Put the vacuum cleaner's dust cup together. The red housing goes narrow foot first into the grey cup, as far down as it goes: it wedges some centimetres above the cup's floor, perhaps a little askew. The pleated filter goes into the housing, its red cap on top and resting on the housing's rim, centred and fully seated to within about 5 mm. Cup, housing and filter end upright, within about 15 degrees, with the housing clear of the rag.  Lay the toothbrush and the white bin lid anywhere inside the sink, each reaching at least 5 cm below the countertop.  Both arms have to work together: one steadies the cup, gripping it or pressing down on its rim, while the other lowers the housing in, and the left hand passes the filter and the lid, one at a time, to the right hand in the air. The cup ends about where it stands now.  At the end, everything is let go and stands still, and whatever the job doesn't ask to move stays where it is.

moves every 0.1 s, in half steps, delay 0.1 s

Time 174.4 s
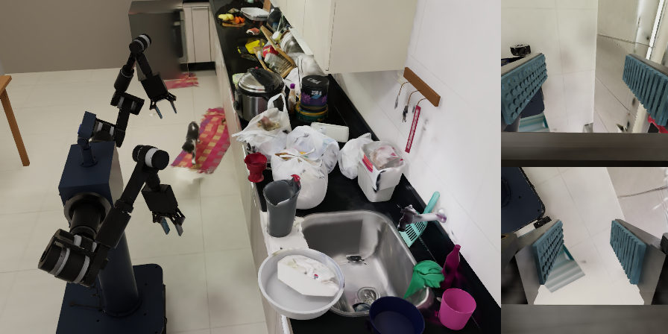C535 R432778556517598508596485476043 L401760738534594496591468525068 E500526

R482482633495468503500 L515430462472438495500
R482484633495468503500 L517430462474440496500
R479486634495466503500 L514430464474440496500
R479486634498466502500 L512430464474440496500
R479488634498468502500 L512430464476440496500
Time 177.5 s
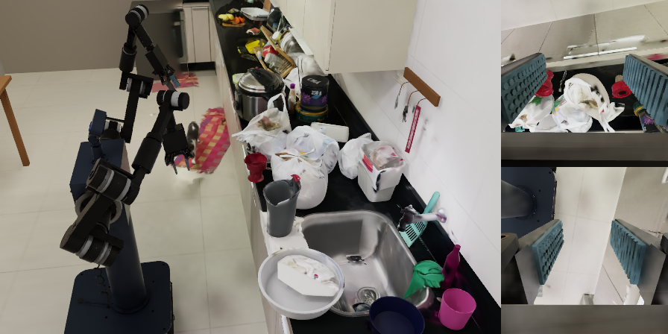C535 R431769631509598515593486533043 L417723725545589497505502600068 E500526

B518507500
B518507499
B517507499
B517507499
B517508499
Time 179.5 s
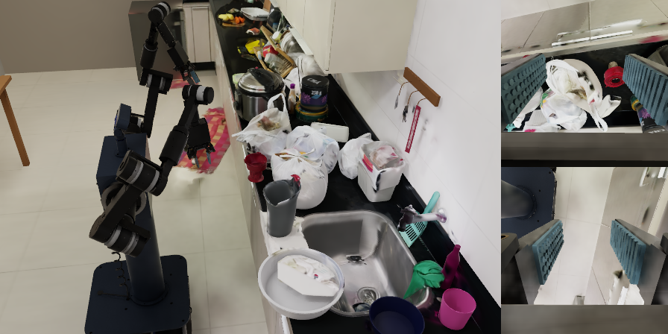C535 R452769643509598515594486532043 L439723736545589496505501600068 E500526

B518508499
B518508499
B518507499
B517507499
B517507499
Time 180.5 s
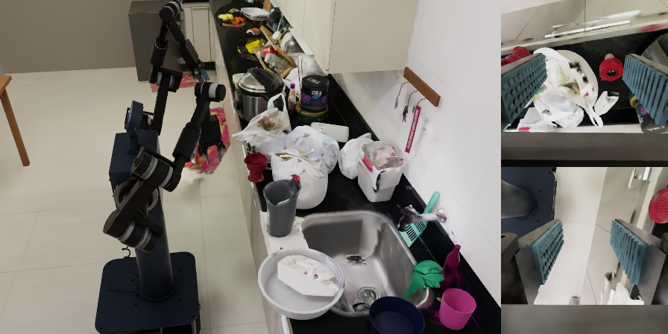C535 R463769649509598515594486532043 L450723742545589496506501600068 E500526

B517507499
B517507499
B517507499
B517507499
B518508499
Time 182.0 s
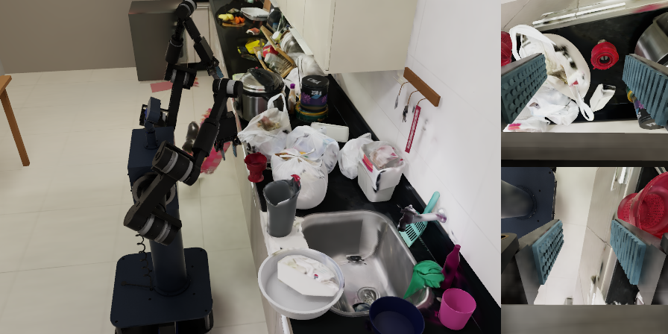C535 R478769657509598515594486532043 L466723751545589496506501600068 E500526

B518507499
B518507499
B517507499
B517508500
B517508499
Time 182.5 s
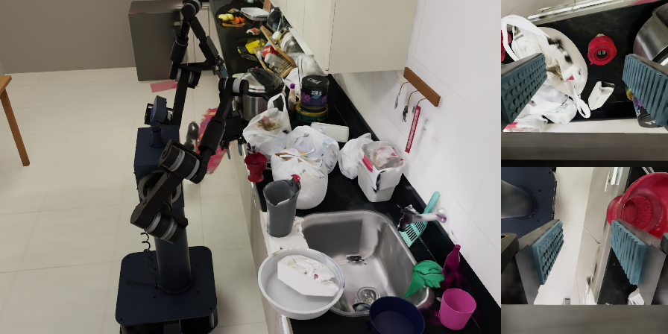C535 R484769660509598515594486531043 L472723753545589496506501600068 E500526

B517508499
B518507499
B518507499
B518507499
B517507499
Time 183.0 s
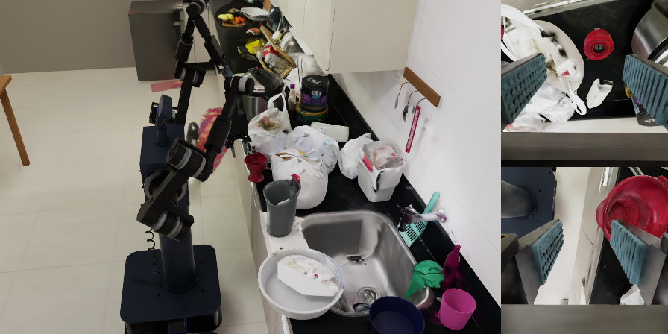C535 R489769662510598515594486531043 L477723756545589496507501600068 E500526

B517508499
B517508500
B517508499
B518507499
B518507499
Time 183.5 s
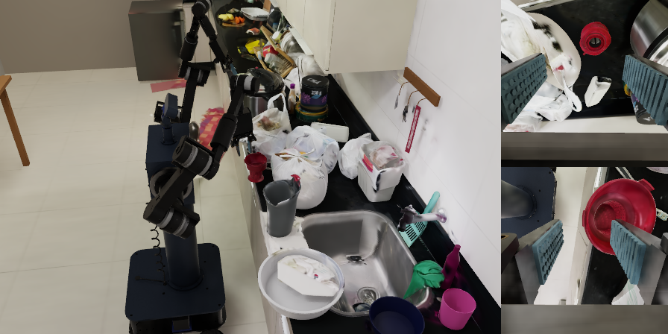C535 R494769665510598515594486531043 L483723759545589496507501600068 E500526

B518507499
B518507499
B517508499
B517508499
B513506500
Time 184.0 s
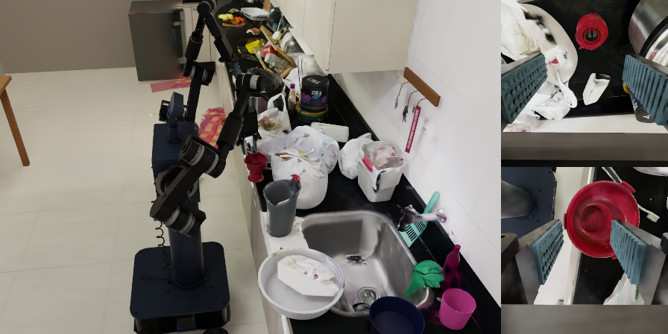C535 R500769668510598514594486531043 L488723762545589495507501600068 E500526

B508504500
hold
hold
hold
hold
E380533
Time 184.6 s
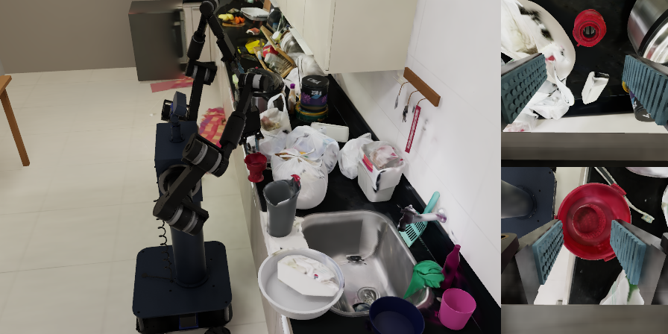C535 R501769669510598514594486531043 L490723763545589495507501600068 E495528

E380533
E426512
E482501
hold
hold
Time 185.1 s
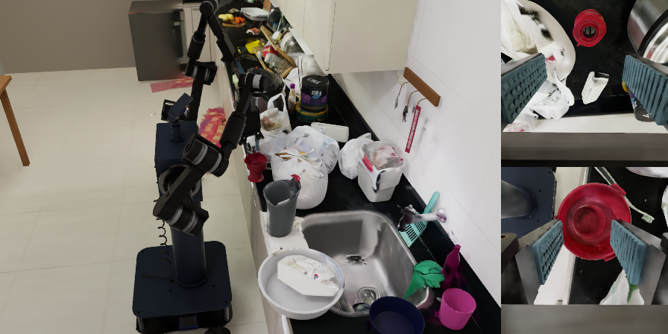C535 R501769669510598514594486531043 L490723763545589495507501600068 E476533

R504510499500502500468
R506522500498504501468
R511542501494506502477
R515560502492508502500
R514572504490508507506
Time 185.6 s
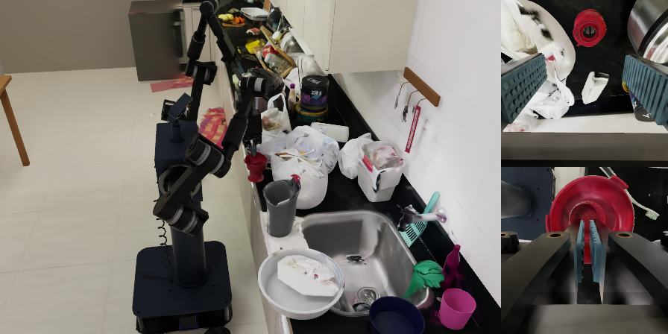C535 R504777669509599511596488527008 L490723763545589495507501600068 E476533

R512576507489506511500
R507566509490504509500
R504556507491504507500
R503540503495502505500
R500526500
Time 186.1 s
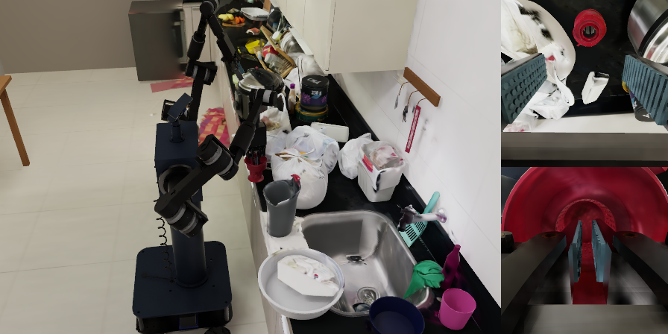C535 R506793671502600502597497524009 L490723763545589495507501600068 E476533

R500514500
hold
hold
hold
R500500500499500498533 L500500500500500500474
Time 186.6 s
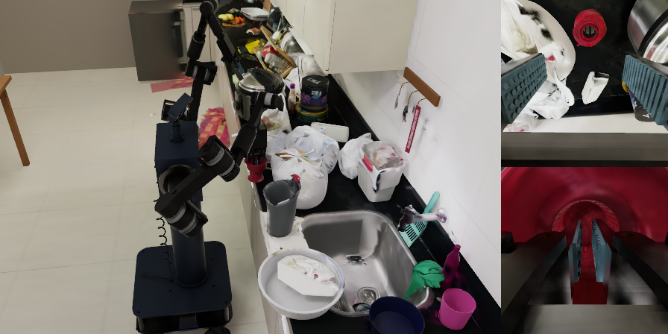C535 R506795671502600502597498524009 L490723763545589495507501600068 E476533

R500500500499500498533 L500498500500500500474
R500498500500500500523 L500498500500500500482
R500500500500500500510
R500500500500500500510 L500500500500500500505
R500500500500500500510
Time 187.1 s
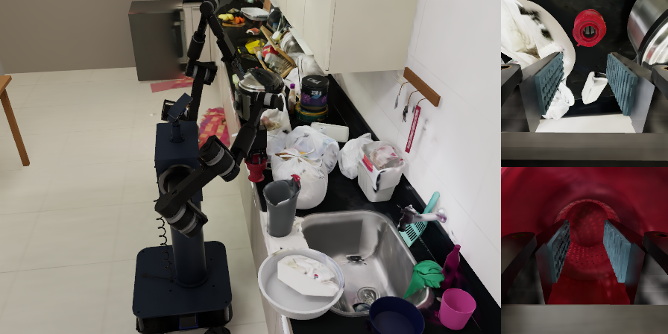C535 R506795671502600502597497524031 L490723763545589496507501600040 E476533

R500500500500500500510
R500500500500500500510
R500494500500498500510
R498490499500494500510
R497480497501488498510 L501500498
R497472497501482496510 L501500496
R497458497501474496510 L508502477499504498500
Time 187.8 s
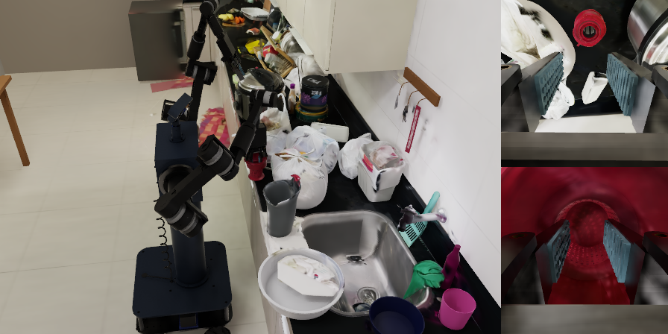C535 R506791670504600503594496533031 L490723762545589496507501600040 E476533

R496450495501468496510 L513502459497510497500
R495440489500464494510 L521504434496516495500
R495432481500456492510 L529506411495518491500
R497430466499452490510 L534508391493522490500
R498430455499452490510 L536510378490526488500
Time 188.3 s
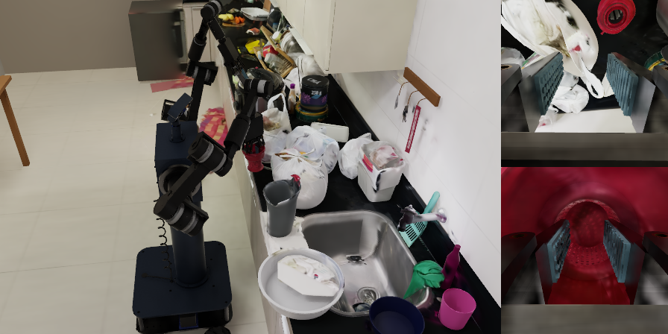C535 R504775666509599505573490567031 L496724743550585485522505597040 E476533

R498432442499450490510 L537512371490526488500
R500434432499450488510 L535512372490526488500
R500436427499452488510 L537512371490526486500
R502436425497452488510 L537512373488526487500
R503440422497456490510 L535514374488526487500
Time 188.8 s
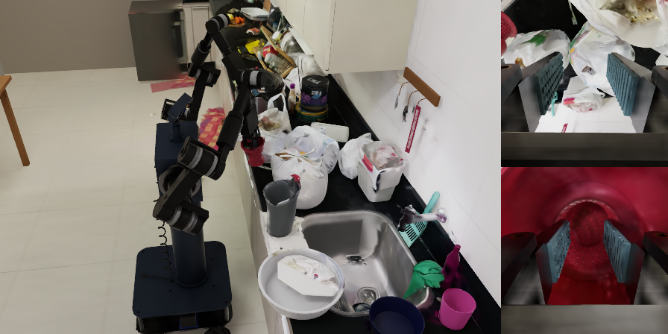C535 R504758648516598509531487594031 L507726708554576464546510588040 E476533

R507446421500460492510 L535514372490524486500
R511452420498464492510 L533514372489524484500
R512456418498468492510 L532514371487526485500
R518462416498474494510 L532514371486524485500
R523468413498480494510 L530516371486522485500
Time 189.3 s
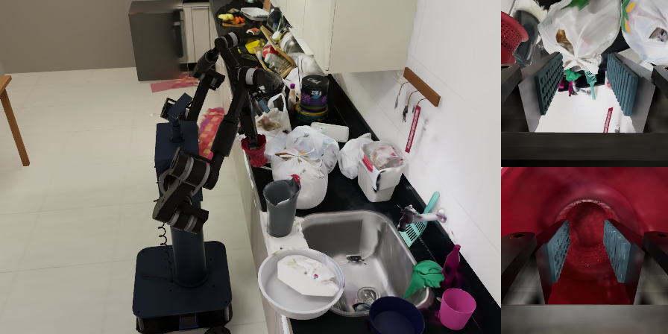C535 R507745626519597512495488599031 L517729673554562443566511574040 E476533

R525474412501484496510 L531518373487524485500
R529478409501488496510 L530520371485524483500
R530480408499490496510 L532520371483522482500
R531484410499492498510 L532520371484522482500
R532488414500494500510 L530524371484522482500
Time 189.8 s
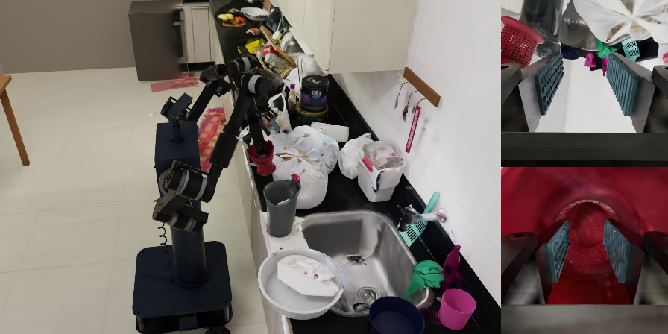C535 R514740602521597514481490598031 L525734638548544424583507556040 E476533

R535492416500496500510 L529526372483520482500
R533498424499498498510 L532528377483516484500
R531502433500500500510 L533532379484516486500
R525504447500502500510 L529532403492510492500
R520504459502502499510 L527532424
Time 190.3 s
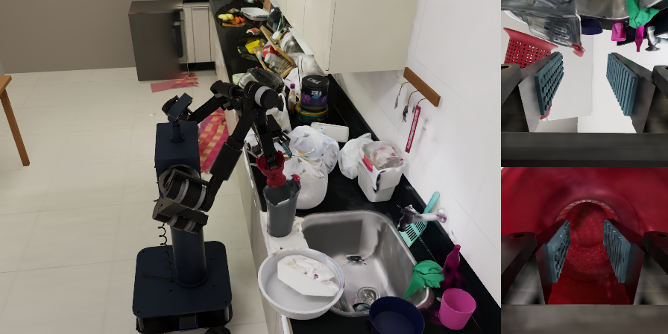C535 R522739583522597514479491597031 L535741607541526413590501543040 E476533

R511502474500500500510 L517524450
R506502484500500500510 L508516469
R504502493500500500510 L503506487
R501500498500502500510 L499502496
R500500500500500500510
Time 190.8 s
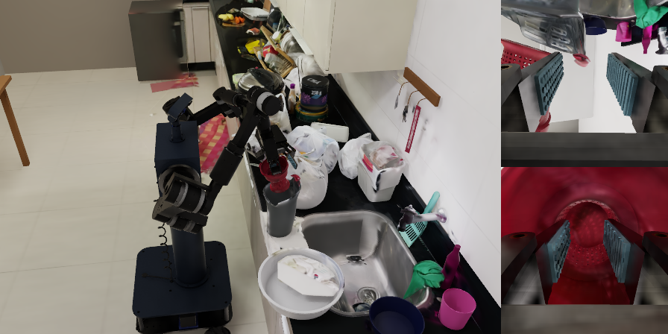C535 R524739578522597514480491597031 L537744599541526413590501543040 E476533

R502500499500500500510
R500500500500500500510
R500502500501500502510 L504502491
R502506499501500502510 L506504484
R501512498500500500510 L510508470
R501516496499500502510 L515510458
R501518496499500502510 L517510456
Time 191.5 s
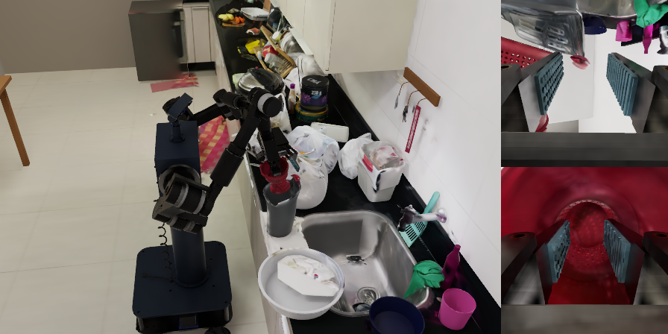C535 R524741578521597514480491597031 L540745594541526413590500543040 E476533

R503520497499500502510 L514512453
R501514498501498502510 L509510464
R499508498500498500510 L506506477
R499502498500500500510 L503504489
R502500499501500502510
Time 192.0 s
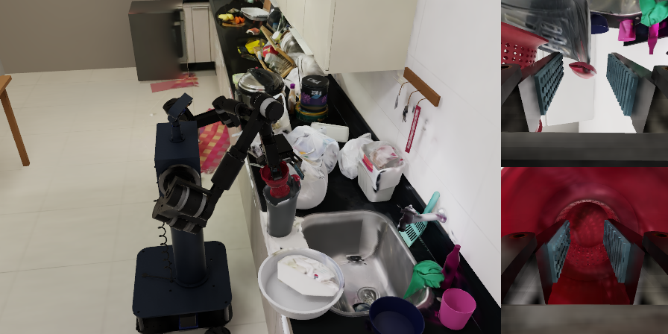C535 R524745577520597513479491597031 L543747586541526413590500543040 E476533

R502500499500500500510
R500500500500500500510
R500500500500500500510
R500500500500500500510
R500500500500500500510
R500500500500500500510 L500500500498498501474
R500500500500500500510 L498500501498498501474
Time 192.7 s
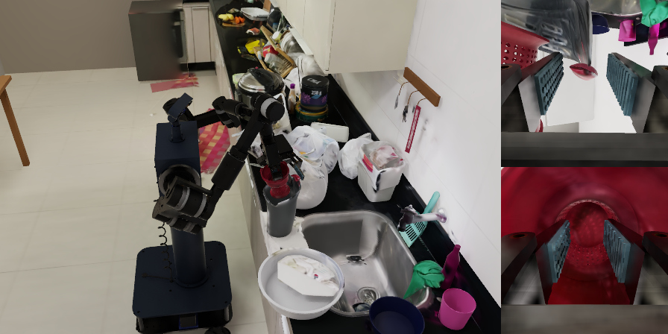C535 R525745577520597513479491597031 L543747586542526413590501543032 E476533

R500500500500500500510 L500500500500500500483
R500500500500500500510 L499500498500500500492
R500500500500500500510 L498500501500500500491
R500500500500500500510 L500500500500500500491
R502510501498498501510
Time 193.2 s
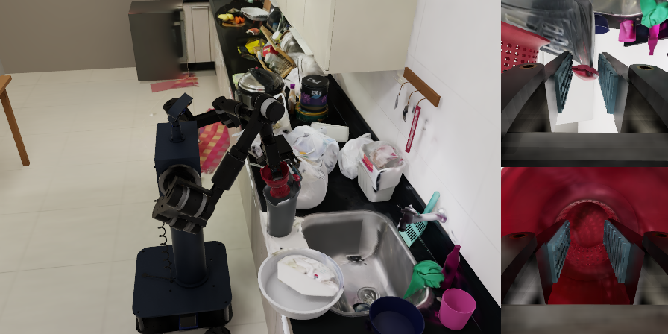C535 R525745577520597513479491597031 L543748586542526413590501543023 E476533

R502522501498496501510
R505540503499492502510
R509554504497490503510
R509558504495490504510
R507558504495490505510
